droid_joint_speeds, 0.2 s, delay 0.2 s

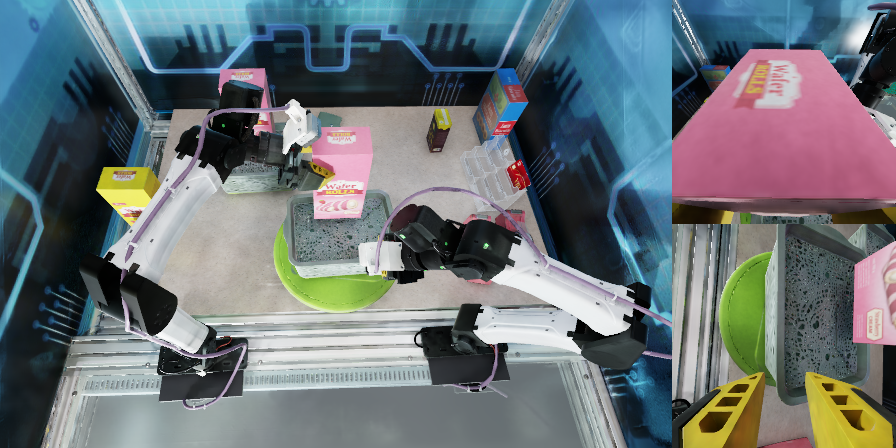R joints 59 55 59 -60 5 -40, 139 -104 215, 36 44 -83, 91 4 41, 35. L joints -27 88 94 -43 57 32, 273 4 364, -1 -94 -35, -100 1 1, 62. Camera -173 33 931, 48 -5 -87, -7 -100 2

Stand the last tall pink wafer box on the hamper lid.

[-0.52, -0.01, 0.19, -0.39, -0.09, 0.38, 0.61, -0.04, -0.07, -0.37, 0.34, -0.07, -0.02, 0.46]
